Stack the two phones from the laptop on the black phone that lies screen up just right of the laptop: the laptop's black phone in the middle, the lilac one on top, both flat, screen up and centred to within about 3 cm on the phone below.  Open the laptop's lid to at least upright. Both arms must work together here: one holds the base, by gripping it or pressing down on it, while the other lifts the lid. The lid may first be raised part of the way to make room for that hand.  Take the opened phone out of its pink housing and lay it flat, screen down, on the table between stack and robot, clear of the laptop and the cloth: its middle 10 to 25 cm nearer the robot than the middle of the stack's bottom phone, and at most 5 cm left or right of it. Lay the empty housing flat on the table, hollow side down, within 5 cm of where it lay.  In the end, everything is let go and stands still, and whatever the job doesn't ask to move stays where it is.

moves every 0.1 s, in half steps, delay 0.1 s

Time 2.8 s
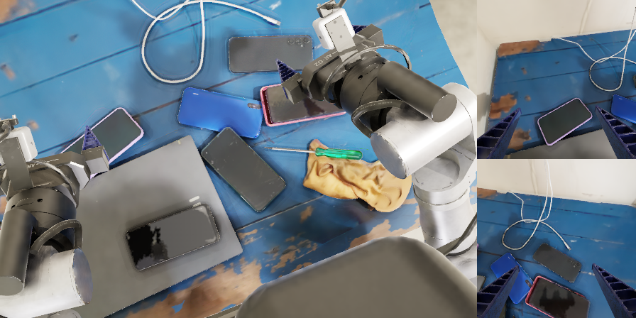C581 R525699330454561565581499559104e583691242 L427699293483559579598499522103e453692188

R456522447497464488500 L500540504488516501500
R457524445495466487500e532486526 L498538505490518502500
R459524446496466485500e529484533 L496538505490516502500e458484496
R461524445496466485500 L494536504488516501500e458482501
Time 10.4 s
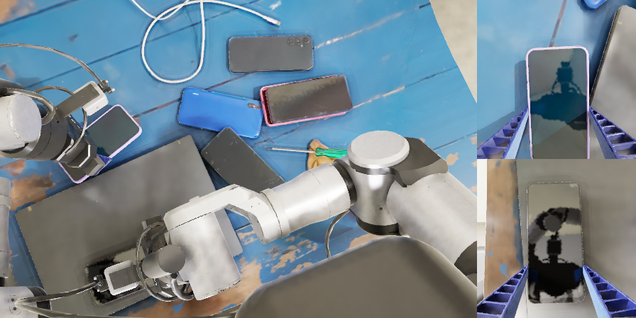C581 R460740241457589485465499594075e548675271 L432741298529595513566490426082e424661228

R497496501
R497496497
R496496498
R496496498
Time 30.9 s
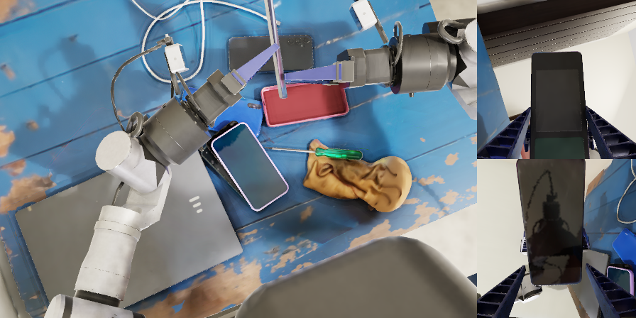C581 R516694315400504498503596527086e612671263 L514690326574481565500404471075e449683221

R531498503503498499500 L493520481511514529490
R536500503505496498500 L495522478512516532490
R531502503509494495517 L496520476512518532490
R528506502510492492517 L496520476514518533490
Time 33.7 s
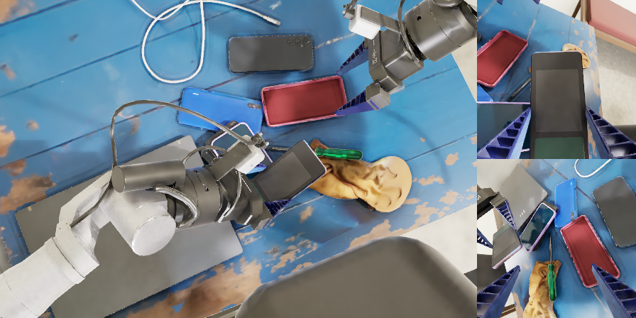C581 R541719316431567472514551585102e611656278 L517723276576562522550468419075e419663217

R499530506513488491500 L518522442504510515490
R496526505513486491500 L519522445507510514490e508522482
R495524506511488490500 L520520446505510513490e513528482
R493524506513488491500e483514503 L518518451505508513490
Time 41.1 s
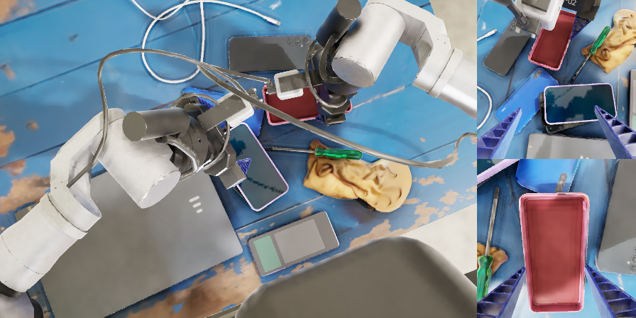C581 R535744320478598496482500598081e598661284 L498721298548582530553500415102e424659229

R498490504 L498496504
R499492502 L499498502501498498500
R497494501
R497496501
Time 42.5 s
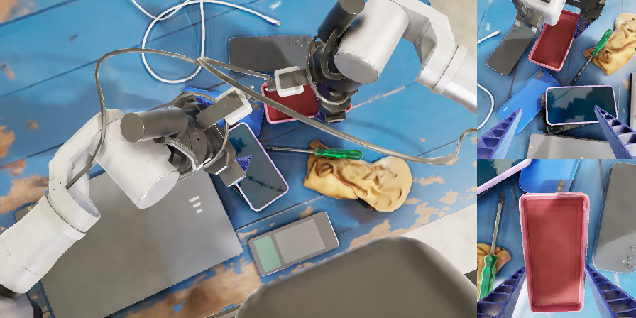C581 R534741320476597495483501598081e599660284 L498720299549581531555499416102e423659228

R506468501479518517490 L503486508493490477500
R511464505476522518490 L501484512493488473500
R509462504476522520490 L504482511492486470500
R507462503476522520490 L499484513489484471500
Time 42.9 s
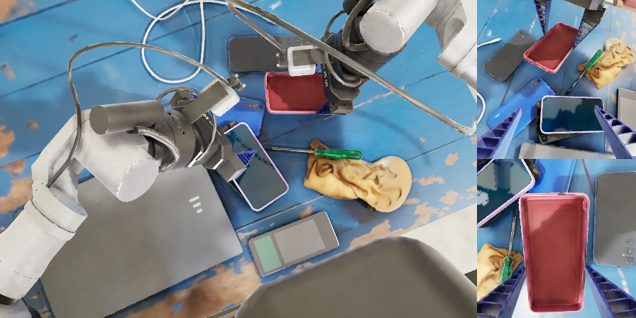C581 R535733320463591484493515599081e601658284 L499716301561573531559484421102e422661225

R507462503476524520490 L501482512492486470500
R504462506476524520490 L505482513492486470500
R501462507476522520490 L506482511490486469500
R496462509476522520490 L505480513492486470500
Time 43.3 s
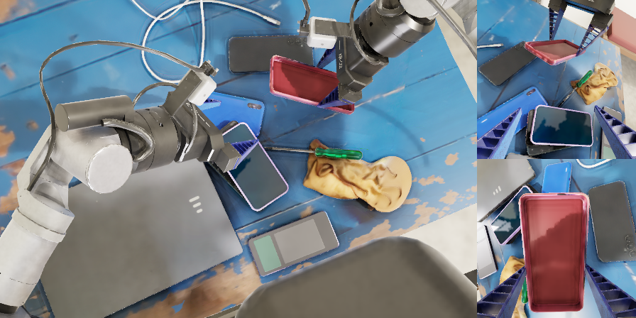C581 R535725320446581475505533594081e603657284 L500712303573560534561466429102e423665221

R491462509476522520490 L504482511492486470500
R490460508476522520490 L506482511490488469500
R487458509476522520490 L506482511490488469500
R476452513479520517490 L504484511491488472500
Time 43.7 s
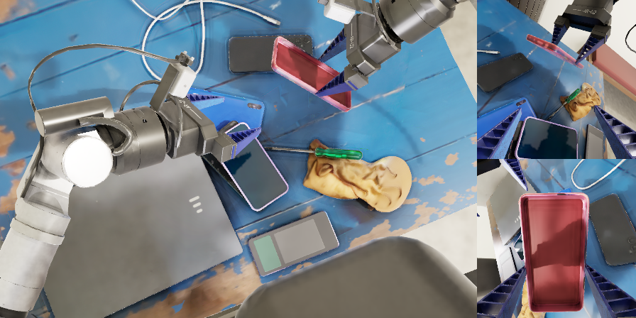C581 R533716322431567471513550585081e602657284 L501707305581545538558448437102e425669218

R468444516482516516490 L502486510493488473500
R474454514488510512490 L503488508496490480500e519524487
R471458515486512511490 L503488508494490480500
R461450517483514512490 L507482508492490474500
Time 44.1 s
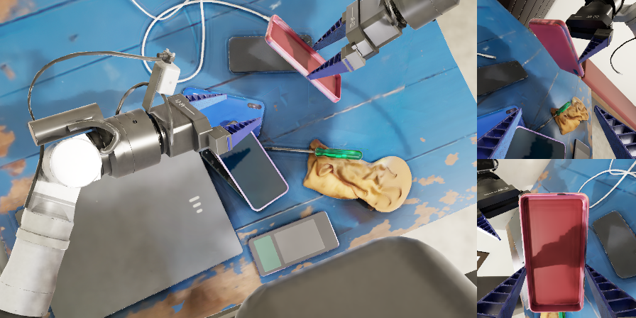C581 R527705325422556472516562577081e600656286 L502704307585532542552435444102e428674215

R472464514489510510490 L504492506495492482500
R477476512489510510490 L503490508496492480500
R473480510483514514490 L504482511493488473500
R471478511482516516490 L504482511490486469500
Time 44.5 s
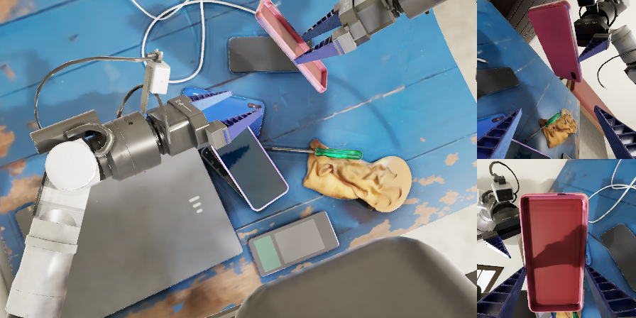C581 R521697327415546473517570569081e597656287 L503701309586520547544425451102e432678213

R474482513480516515490 L504480511491486467500
R480484511480516515490 L506482511491486467500
R480484511482518516490 L506484511490488469500
R482488510482518516490 L508486512492488470500
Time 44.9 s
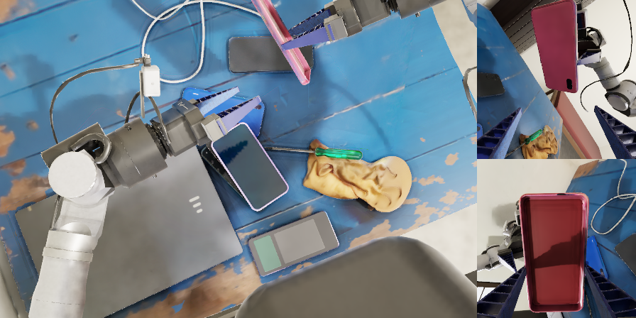C581 R516692330408532478515581557081e595659286 L504697311584503555529413460102e438683210

R484490506482516516490 L507486514492486470500
R487492505482514516490 L509492513491486472500
R490494502483512512490 L512496512492490474500
R494498504487510509490 L511498509494492480500
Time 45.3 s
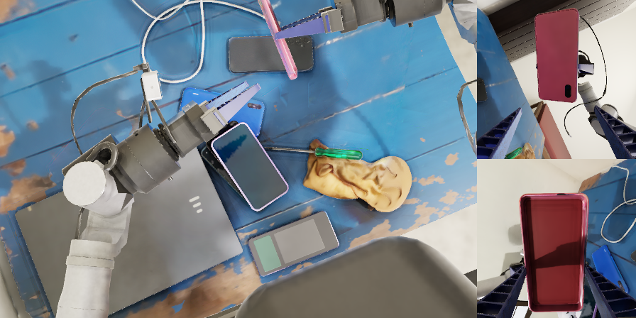C581 R513690331403519485511589545081e595663283 L505694313577489562514407467102e445687207

R495498502490510508490 L507498508495492482500
R495500502489510510490 L507498510496492485500
R496500500489510510490 L507498510496494485500
R497502501490508507490 L506498507497496488500
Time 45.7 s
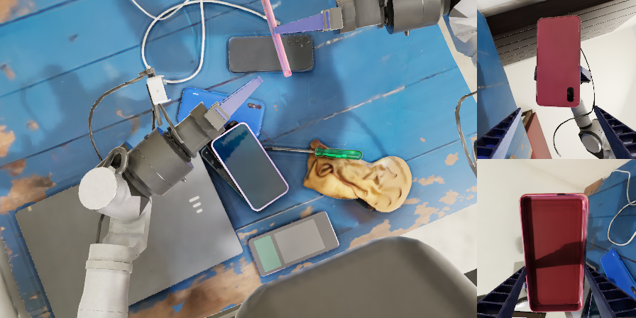C581 R512689332401512491508593537081e596666280 L507693315572482567504404471102e451689206

R498500499488508508490 L505500504498496490500
R495498502483514514490 L505500504498496490500e497500501
R497502501489510510490 L505500502498498495500e490498502
R499504497 L507504499
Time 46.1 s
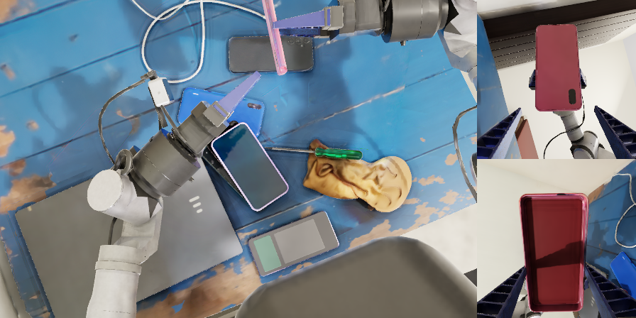C581 R512688332400504498503596528081e597670277 L507693317568478570497404473102e453690206

L504498500
L504498500
L504498500
L504498500
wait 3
L503498503
L506496507
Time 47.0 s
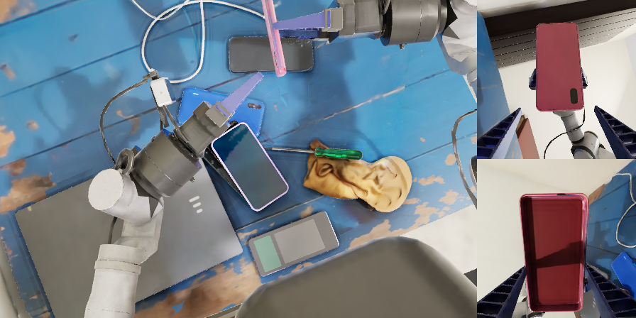C581 R512688332400503498503596527081e597670276 L508693317569479569498404473102e452690207

L511494514
L513494519
L515492520
L513494519e490492517
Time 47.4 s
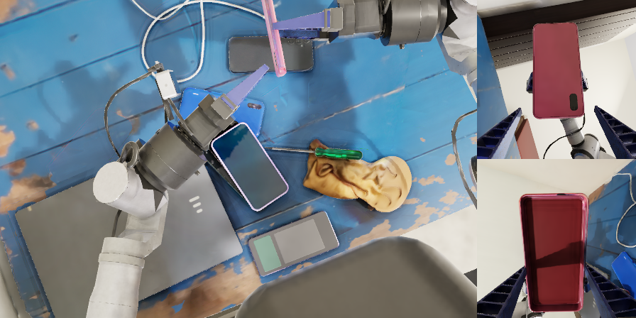C581 R512688332400503498503596527081e597670276 L510691319569478569498404472102e453689209

L508496510e486492511
L507502508497500503500
L508500510
L507494508
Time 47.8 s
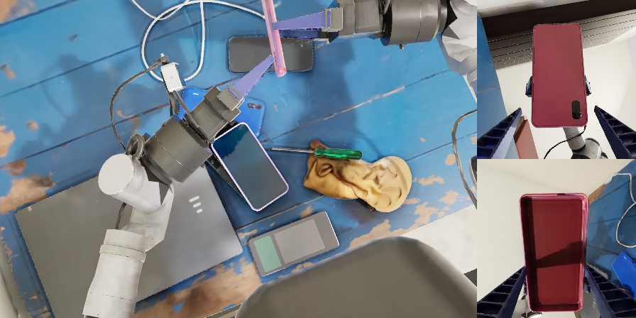C581 R512688332400503498503596527081e597670276 L512691322569480570498404474102e452688212

L507496508
L507500510
L506500507
L504500506e490494508
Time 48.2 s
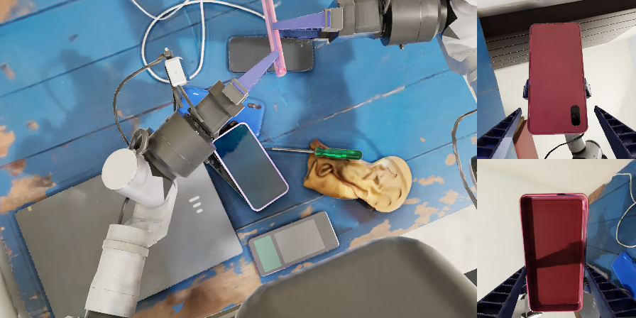C581 R512688332400503498503596527081e597670276 L514690324569479570498404474102e452687214

L504500506e488494508
L505502504
L503502503
L499502502500498500460
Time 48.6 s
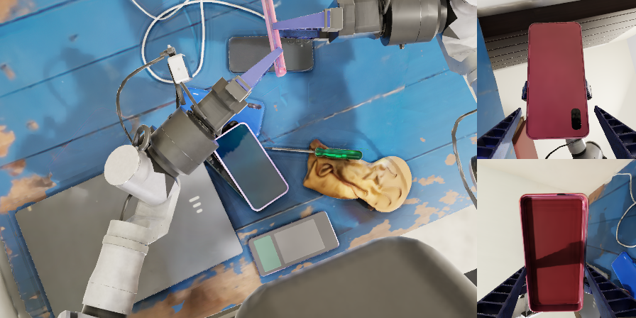C581 R512688332400503498503596527081e597670276 L515689325569479570498404474102e451687215

L500502500500498500460
L498502499500500500460
L498500499500500500460
L500500500500500500460
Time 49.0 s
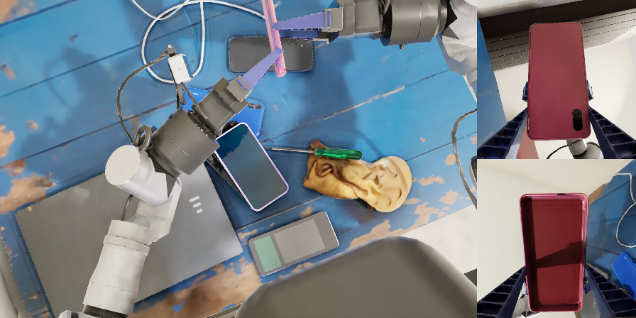C581 R512688332400503498503596527081e597670276 L515690325569480570498404473081e452687215

L500500500500500500460
hold
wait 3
R500500500501500498514
R500500500501500498513
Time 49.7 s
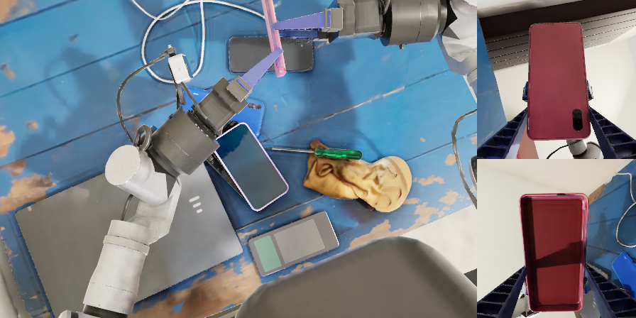C581 R512688332400503498503596527081e597670276 L515690325569480570498404473081e452687215

R502502501500500500511
hold
hold
hold
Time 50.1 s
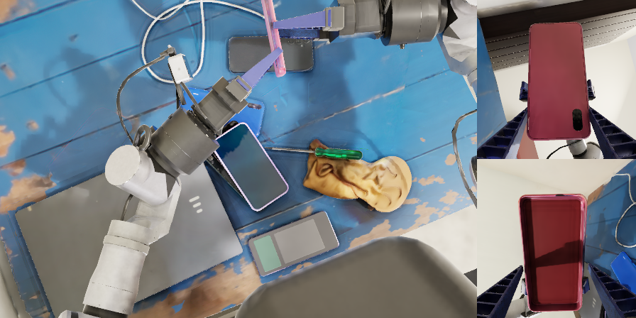C581 R512689333400504499503596527093e597670276 L515690325569480570498404473081e451687215

hold
R501498498
hold
R516500499
R530500501
R555504501502500495510 L503508499501504507490
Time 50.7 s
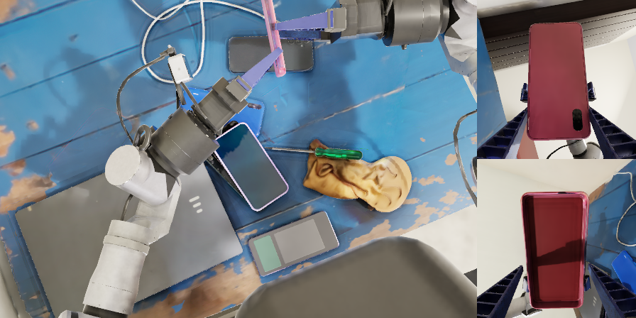C581 R513688332400503498502596527093e598670276 L515690325569480570498404473081e451687215

R570508497507498490510 L503516497505506513490
R547506499505500494506 L500512500504504511490
R544510496507498490500 L503518497502506514490e477486516
R560514490511496485500 L509524495505510522490e472480522
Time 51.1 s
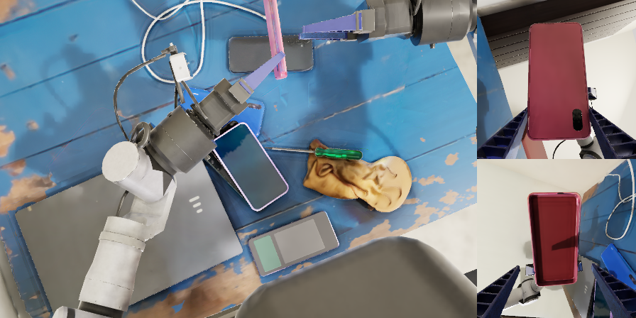C581 R524689331400508497507595531102e603667275 L516692324572483567504404471081e450685217

R561514493512496483500 L508526497505510522490
R560516490512496483500 L508526497507510523490
R566516486513494482500 L506530496508510526490
R556514488510496483500 L505524498506508520490
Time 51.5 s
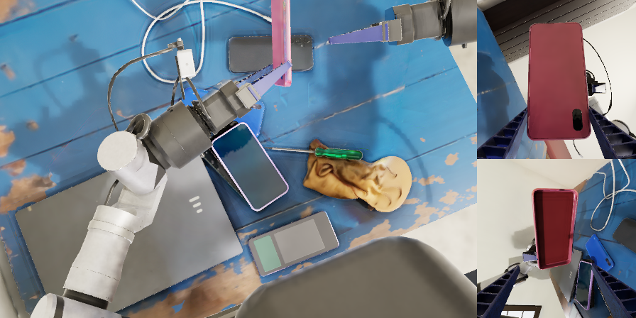C581 R536692329402520495516591539102e610663274 L518698323579493561518408466081e446682221

R555514490512496483500 L506526496507510523490
R564518485515494481500 L509532495509514528490
R549514489509496484500 L505522498506510520490
R531518475508498486491 L506526496505508522490
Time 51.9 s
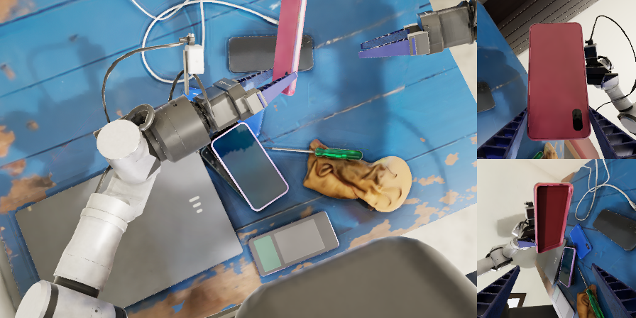C581 R548696326406533494526584547102e616659271 L519703322584503554530414459081e444678225

R529526460511496485491 L507536494508512530490
R519532445508496488481 L511534494511516534490
R503532440506498492485 L511536496510516535490
R499522460502498495492 L504522500506508520490
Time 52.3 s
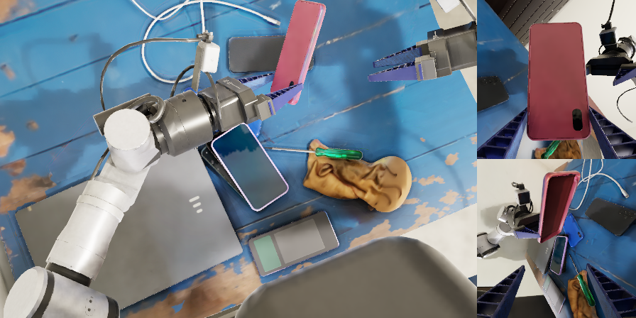C581 R552701318409541494532579553084e623658263 L522710320587519546543425450081e442675229

R498520462502498495486 L505520498507508519490e502492510
R496526452505498494486 L507534494508512530490
R496532441505498494481e514514445 L513534495509514533490
R496528446505498494487e512514446 L511534494511516534490
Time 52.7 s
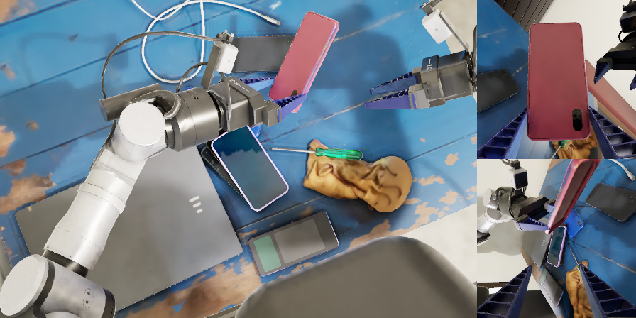C581 R552706308411545494534576555065e627659254 L523717319585533541552437443081e442671233

R497526448505498494482 L510536493511516534490
R496526450505498494488 L511534496511514534490
R496524452505498494484 L511534494511514534490
R497522454505498494489 L512534492511516534490
